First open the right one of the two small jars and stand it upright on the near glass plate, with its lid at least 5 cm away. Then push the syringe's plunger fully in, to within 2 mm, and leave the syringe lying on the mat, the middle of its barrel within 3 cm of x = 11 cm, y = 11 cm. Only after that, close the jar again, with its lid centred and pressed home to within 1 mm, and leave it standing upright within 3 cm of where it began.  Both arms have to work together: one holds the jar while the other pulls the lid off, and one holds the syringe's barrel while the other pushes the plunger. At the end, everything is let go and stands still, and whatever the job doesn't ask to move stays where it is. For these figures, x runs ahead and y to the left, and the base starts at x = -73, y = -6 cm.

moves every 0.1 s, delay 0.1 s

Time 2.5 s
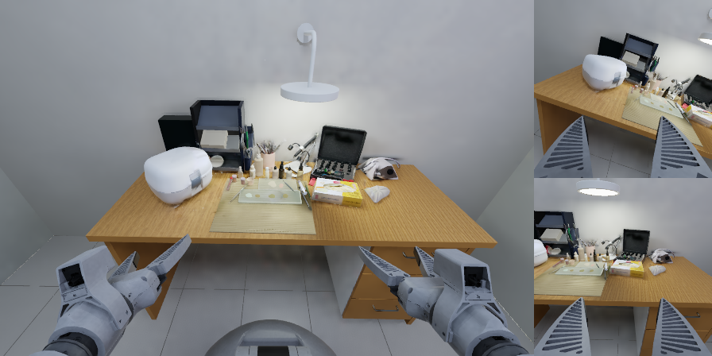C534 R578608334501540592600495501119e554561174 L443605334498539592595472514119e461561173 E500533

B522496498
B523497497
B523497497
B523497497
B523497498
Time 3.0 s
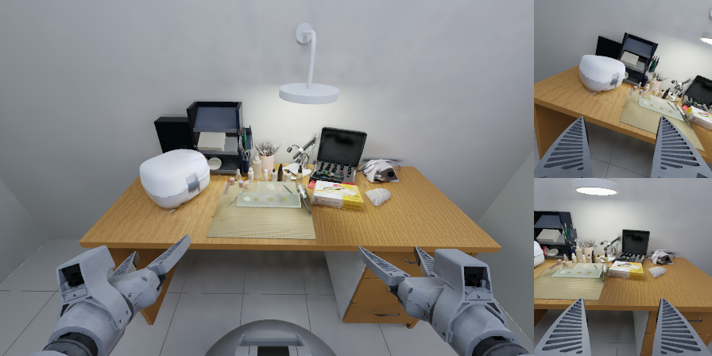C534 R574608335500540592600495502119e550561174 L438605334497539592595472515119e458561173 E500533

B522496498
B522496498
B522496497
B522496497
B522497498
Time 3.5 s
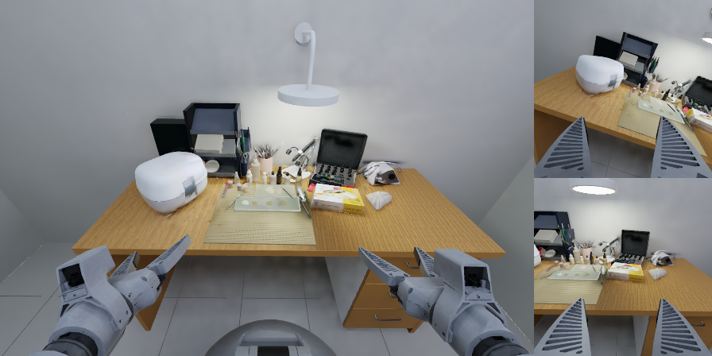C533 R578611333501540592600495500119e553564173 L442608334498539592595472514119e460565173 E500533

B523497498
B523497498
B523497497
B523496497
B522496498
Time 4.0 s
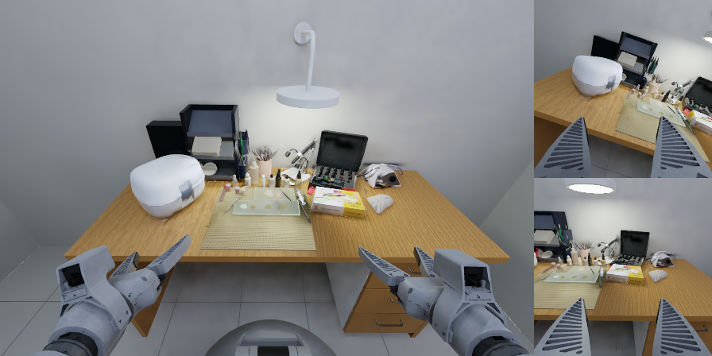C534 R572606331502540592600495500119e546559171 L436603332498539592595472514119e454560171 E500533

B522496498
B522496498
B522497497
B523497497
B523497497
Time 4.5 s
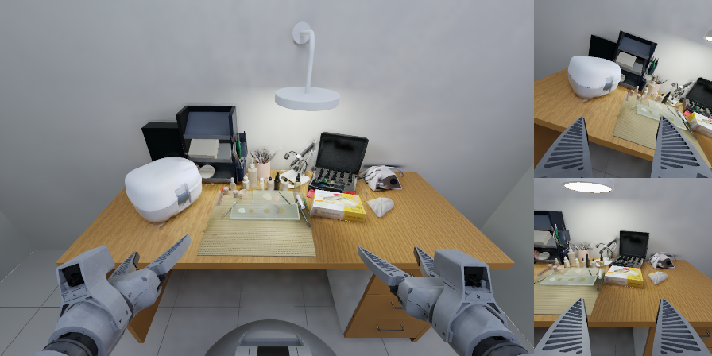C534 R574608333501540592600495501119e550560173 L439605333497539592595472515119e458561172 E500533

B523497498
B523496498
B522496498
B522496498
B522496497
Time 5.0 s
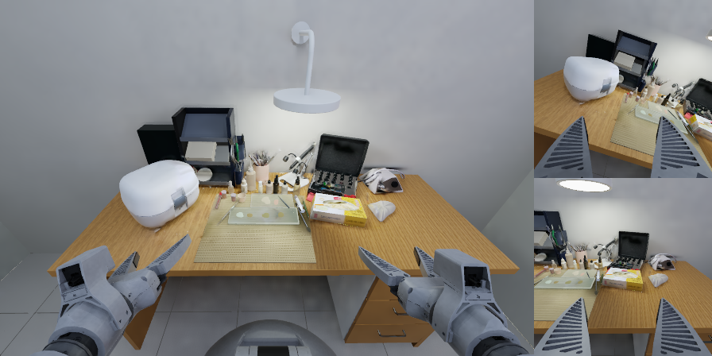C534 R575609331501540592600495500119e550562171 L440606332498539592595472514119e457562171 E500533

B522497497
B523497497
B523497498
B523497498
B523496498
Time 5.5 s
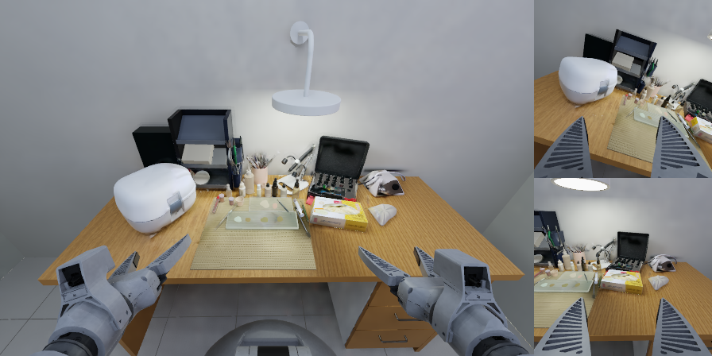C533 R573607334501540592600495500119e548560175 L438604335498539592595472514119e456560174 E500533

B522496497
B522496497
B522497497
B522497498
B523497498
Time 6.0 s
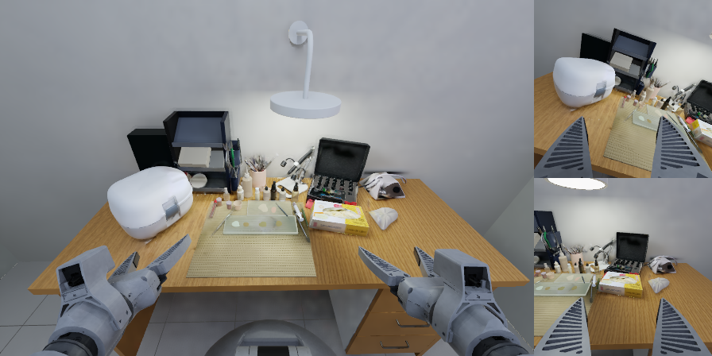C534 R577606333500540592600495502119e555559173 L442604332496539592595472516119e462560171 E500533

B523497498
B523496498
B523496498
B523496498
B522496497
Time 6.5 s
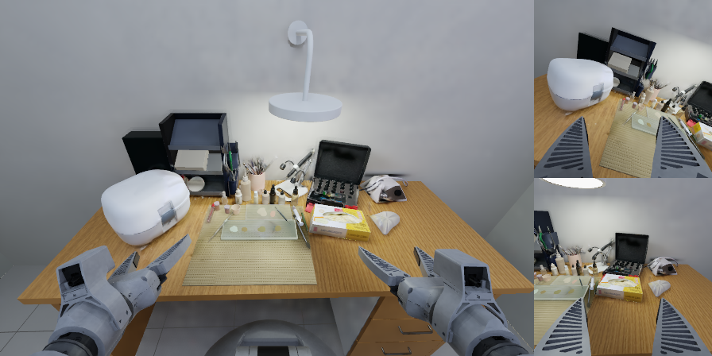C534 R575609330501540592600495501119e550562171 L440606331498539592595472514119e458562170 E500533

B522497497
B522497497
B522497497
B523497498
B523497498
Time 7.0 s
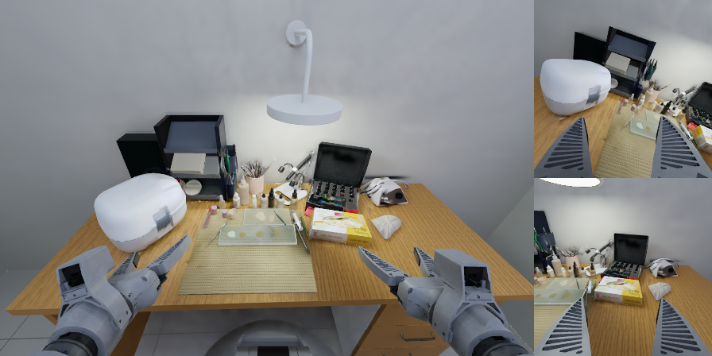C534 R575609334502540592600495500119e550562175 L440607336498539592595472514119e458563175 E500533

B523496498
B523496498
B523496497
B522497497
B522497497
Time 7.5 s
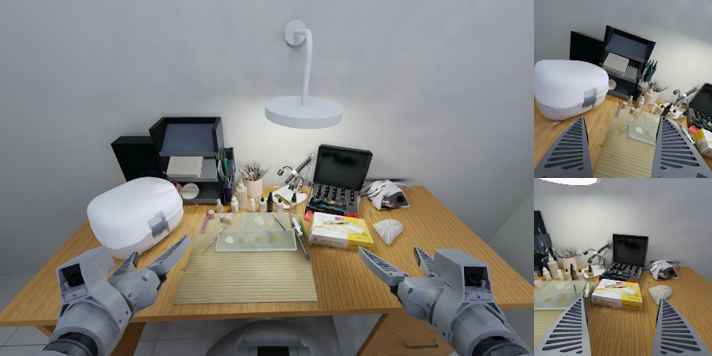C534 R576610331503540592600495499119e548563172 L440607334499539592595472513119e456563173 E500533

B522497498
B522497498
B523496498
B523496497
B523496497
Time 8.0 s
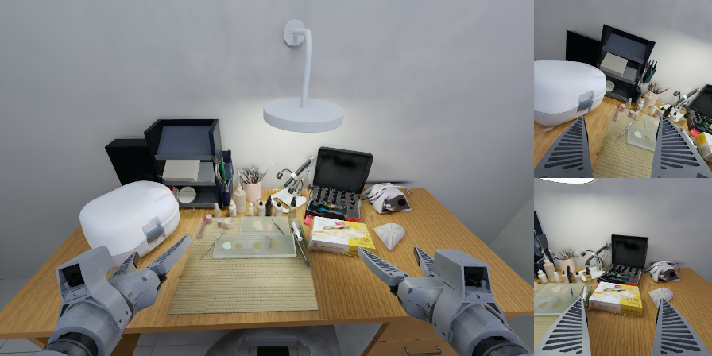C534 R575607335501540592600495501119e551560175 L440605335497539592595472515119e459561174 E500533

B523497498
B523497498
B522497498
B522497497
B522496497
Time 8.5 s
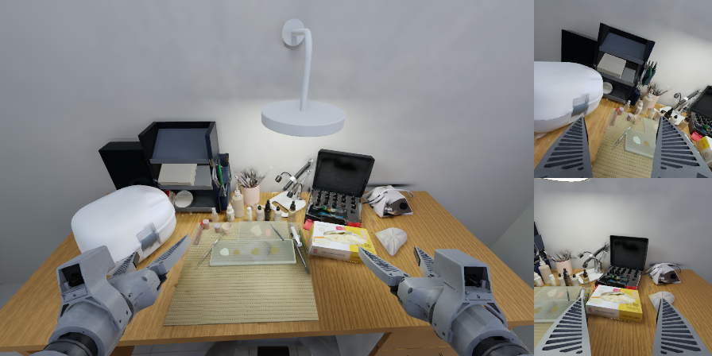C534 R575608331502540592600495499119e548561172 L440605333499539592595472513119e456561172 E500533

B522496497
B523496498
B523497498
B523497498
B518497498
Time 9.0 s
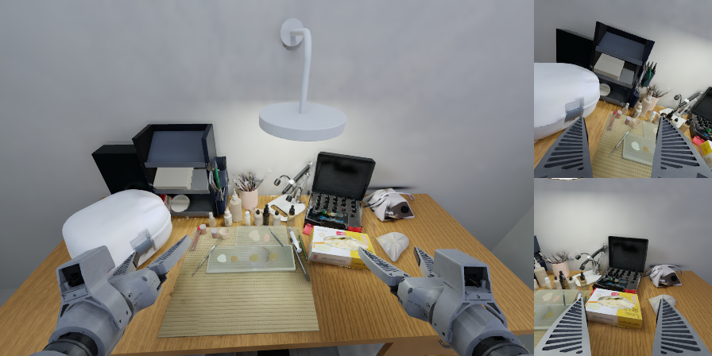C534 R573608334500540592600495502119e551561174 L438605333496539592595472516119e458561172 E500533

B513498499
B508498499
hold
hold
hold
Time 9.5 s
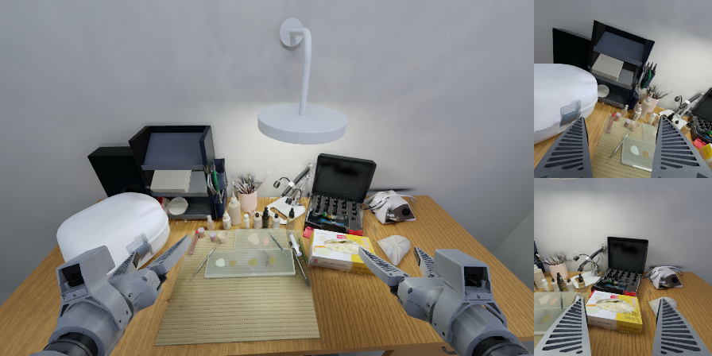C533 R572608332501540592600495501119e548561173 L437605333498539592595472515119e454562172 E500533

hold
R490505502500496500500 L501501503499503502500
R480509503501493501500 L502503505498506504500
R472511506502490501490 L505501509497508505494e462519509
R468513507502489501490 L505500511497509505494e455521512
R466513507502488501500 L506500511497511506500
R466513507502488501493 L505501511497510506495
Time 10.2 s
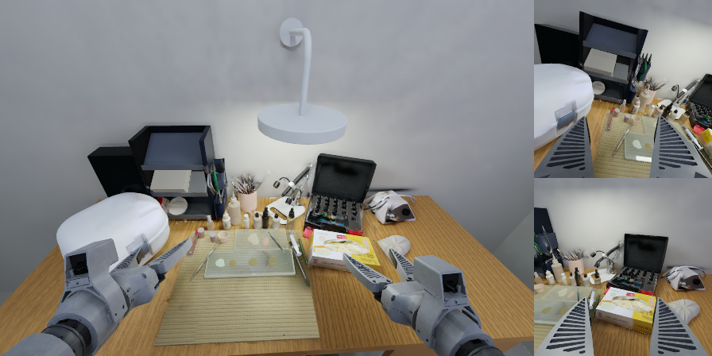C533 R560614334487539591599497515108e552564174 L437608335505545589598480505112e442568176 E500533

R466513507502488501492 L507500512497510506495
R465513507502488501500 L507500511496511506500e463522527
R478507506502492500500 L505498508498507504500e472512519
R478508506502492500492 L503499509498507505495
R470511506502489500492 L503503509497509506495
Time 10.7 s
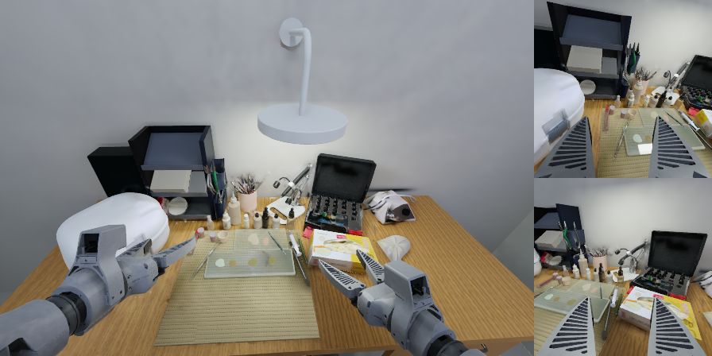C533 R546621337470536588595498533097e559571178 L439609339514551585599489491106e427577186 E500533

R466514507502487500500 L504503510497510506500
R478507506502492500500 L503501507498506504500
R479507506502492501492 L502501507497506504495e469500522
R471511506502490501492 L503503508496509506495e460496528
R466513507502488501500 L499504511496510508500
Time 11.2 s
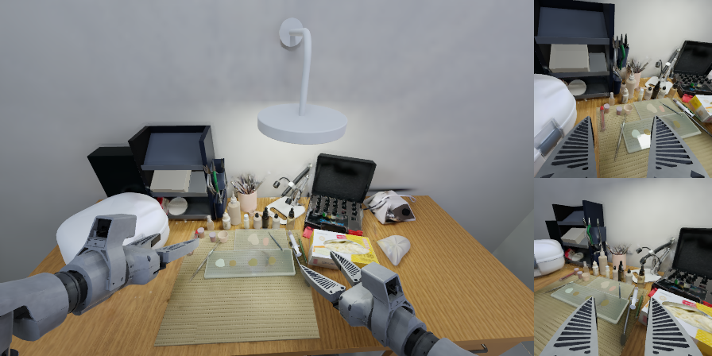C533 R532627339455534582588499548085e565578184 L441610343521557579597495477098e414580197 E500533

R478507506502492500500 L500502508498506505500
R479507507502492500492 L501501508498507505495e472489520
R471511506502489501492 L502503507497509506495e465483526
R467513508502488501500 L498504510496509508500
R479507507502493500500 L499502507497506505500
